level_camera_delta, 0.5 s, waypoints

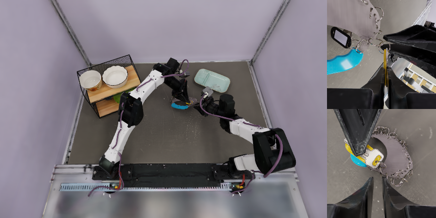R 153 848 494, -71 33 62, 66 1 75, 14. L 105 823 512, 74 62 -25, 60 -78 -18, 4. Camera 960, -3 87 49, 100 3 0

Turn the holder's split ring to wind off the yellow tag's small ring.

R494504509502496503494 L500501501500500501496
